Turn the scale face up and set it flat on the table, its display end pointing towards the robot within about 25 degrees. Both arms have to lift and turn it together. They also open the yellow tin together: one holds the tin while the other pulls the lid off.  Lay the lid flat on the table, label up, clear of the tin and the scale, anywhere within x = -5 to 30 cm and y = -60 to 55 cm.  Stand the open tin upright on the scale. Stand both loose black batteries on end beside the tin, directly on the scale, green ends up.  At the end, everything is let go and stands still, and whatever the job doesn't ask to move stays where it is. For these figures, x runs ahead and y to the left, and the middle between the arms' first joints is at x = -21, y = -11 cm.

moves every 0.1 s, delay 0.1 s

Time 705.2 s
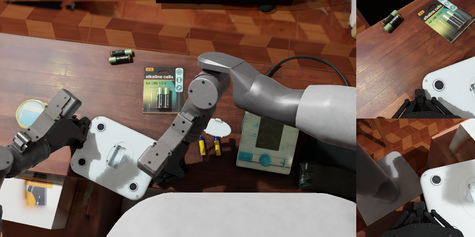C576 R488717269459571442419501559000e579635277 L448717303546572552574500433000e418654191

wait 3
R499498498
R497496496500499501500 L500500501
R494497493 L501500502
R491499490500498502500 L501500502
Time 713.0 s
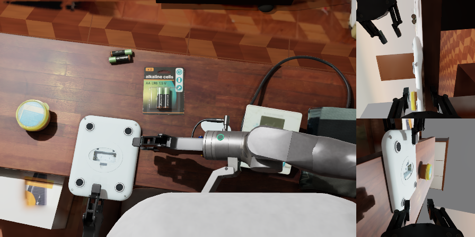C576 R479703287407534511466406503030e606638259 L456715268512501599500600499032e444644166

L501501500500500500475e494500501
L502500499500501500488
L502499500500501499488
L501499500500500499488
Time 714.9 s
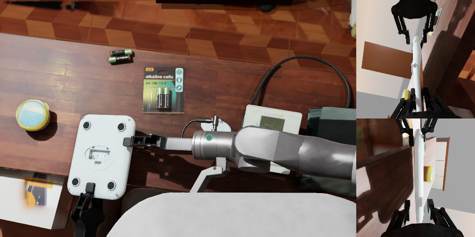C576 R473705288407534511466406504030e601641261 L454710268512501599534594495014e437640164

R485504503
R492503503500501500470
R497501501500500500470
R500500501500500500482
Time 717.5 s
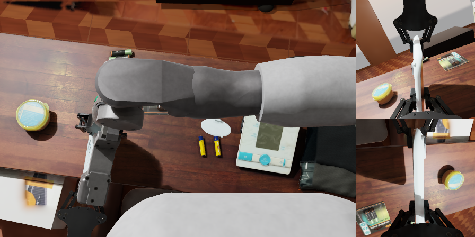C576 R461683289470595502405470510015e561618286 L454694268510501599596526490014e425627161

R489496505502498495500 L501498501499500474490
R489498504501499500500 L503498501499500474490
R489499502501499503493e493487501 L504498500498501474490
R487501501501499506500e499488502 L504499500498501474490
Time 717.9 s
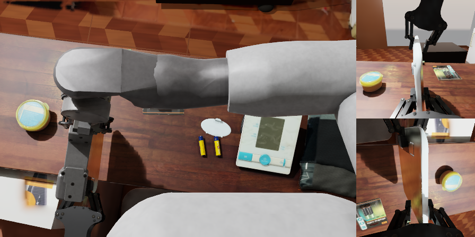C576 R456681290474597502404474509027e552610288 L454693268508501600599487492014e415628168

R489502503502499506500 L505499501499501474490e478507523
R487506502501499508515 L504502501499500474490e491508514
R484508501501499510514 L504503500499500474490
R489512498500499511510 L504504500500500475490
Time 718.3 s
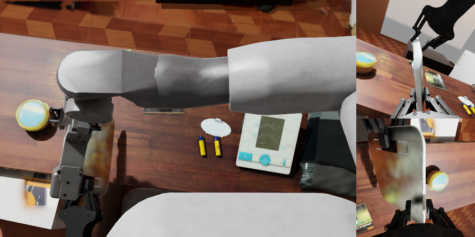C576 R449682292463593504407463507031e553609288 L454695268507502600587450495014e407631175

R492515497500499511500 L503504500500500474490
R495518497500499510500 L504505500500500474490
R495519497500498510500 L504506501501500474490
R497520497500499509500 L506508501501501475490e524504481
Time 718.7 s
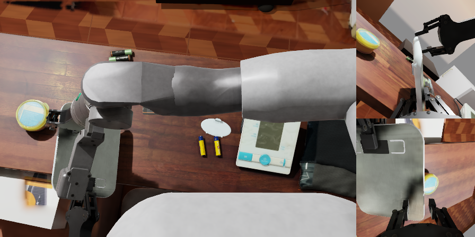C576 R445687292448585504415448505036e558616287 L453698268505502600563423498014e407633177

R498520496500499509500e514525492 L505507501500501478490e528503476
R498520494499499508500e512525491 L499508499500499480490
R499521495498499507500 L500510499500499480490
R499523497500499505500 L501512501501499481490
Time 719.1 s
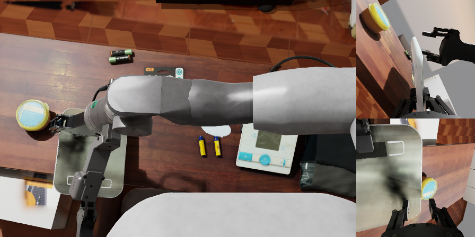C576 R443694292437578504422437504036e562624284 L455703268505501600535406499014e415635172

R500526498500500503500 L501514501501500482490
R500527497499499502500 L502515501500500484490
R501526497e499518490 L501515502500500485490
R501522497500500500500e499517490 L502513502501500488490e516511499
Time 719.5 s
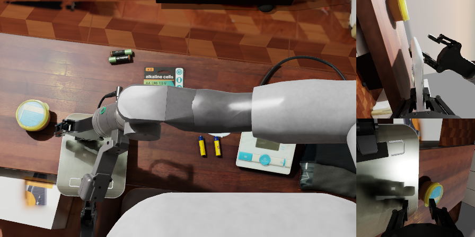C576 R442703292434575503425433503036e563630282 L455709268505502600510401501014e419640173

R500518497 L502512501502500492490e517511498
R499510496 L500507501502499496490
R499506497500499500500 L500505502
R500504497 L500504501
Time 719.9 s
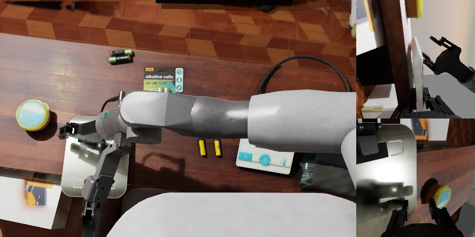C576 R442708292433574504426433503036e562634279 L455714268504500600501400500014e423643173

R501503497 L501502501
R501503496 L501501500e507501497
R501503496e501505497 Le506500496
R501503496e501505497
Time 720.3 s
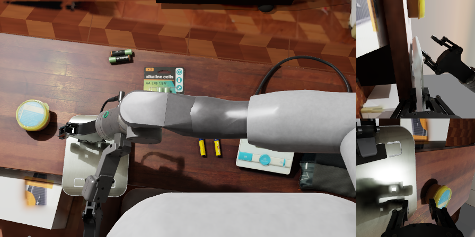C576 R442708292433574504426433503036e562634279 L455715269504500600501400500014e425644173

R501502497
R501502498
R501502498
R501502498
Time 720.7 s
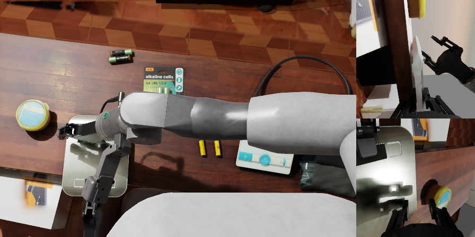C576 R442709292433574504426433503036e562635279 L455715269504500600501400500014e425644173

R501501498
R501501499
R501502499
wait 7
R502492499 L500500500500500500520
R503483499 L500500500500500500520
R515475501 L499500500500500500516
R526472505
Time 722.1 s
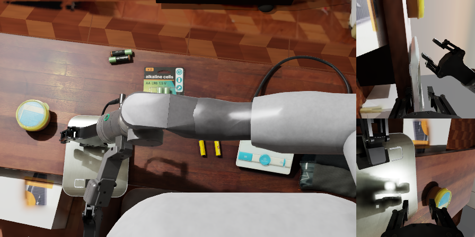C576 R444706290434575502425434503036e566634279 L455715268504499600501400499030e426644172

R544478505500502502500 L499501489
R554481504499502503500e561497490 L497501479499499500500e511492488
R547489504491510508505e559508478 L496499476e511488484
R532495502483517514505 L495495480
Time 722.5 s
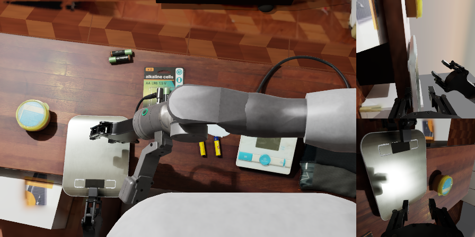C576 R462699290432573502427432508037e584632277 L455714264504499600500400499032e427643170

R518501500480520515508 L498491494
R510504502480520515506 L500491506
R504504501480520515508 L499495513
R506507503479520514506 L499497515e507503499
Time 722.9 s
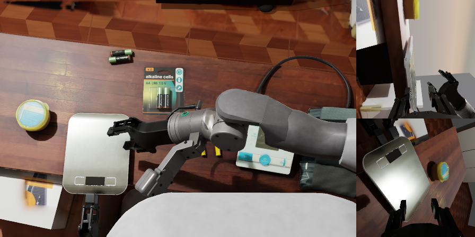C576 R469699289418557503450426545046e597639265 L454711263504500600500400500032e428639167

R506506503479520515508 L499500515e509505500
R507507503480521515506 L498501515
R505505503489512508500 L499501509
R503502502497503502500 L500500504
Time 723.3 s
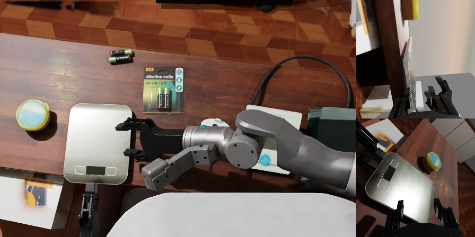C576 R471702288410542512480436575054e601646255 L454711268504500600501400500032e429641168

R500497506
R500498506
R500497505
R500497505
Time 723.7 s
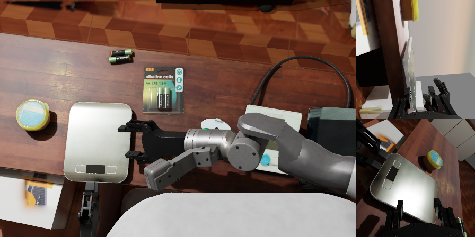C576 R471703288410541512482438576054e602647253 L454711268504500600501400500032e429641168

R500498504
R500499502
R500499502
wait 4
R502502500492509506505 L498498493500500502500
R504505500483517512505 L496496487499501505500
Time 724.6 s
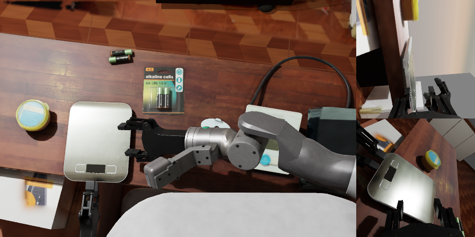C576 R471701290409539514486438577055e602648252 L454711268504500600501400500033e428640168

R507512495478519514508 L488490490497505514507
R507511496478519514505 L481483498495508521507
R507511496478519514508 L475476503495510527511
R506510496479519514505 L474473503494511530508e464454498
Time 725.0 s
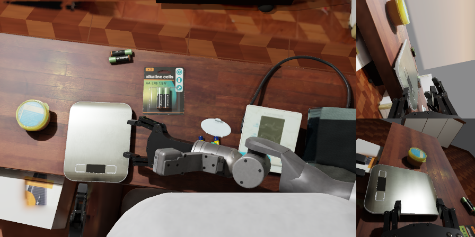C576 R473703290408527530519463591064e602653242 L449707267512507599523403504040e421632166

R505510495480517513507 L473476507495512531511e464455504
R504509495482515513505 L472479510496512531507
R503506497488511509504e493509476 L472487517498514531509
R502505496491507505500e495507481 L473493522499515530506
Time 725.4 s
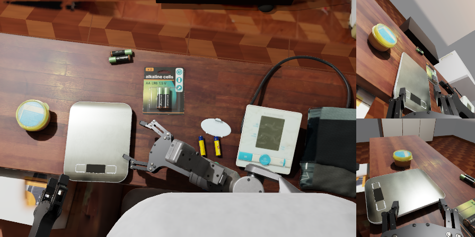C576 R475706290413519545545493589071e600658232 L438699270523522595564423502052e406616169

R501502498495504503500 L472497526499515530509
R500501498 L473498528500516529507e483487517
L474500529500516529509e490493512
L470501530500515530506
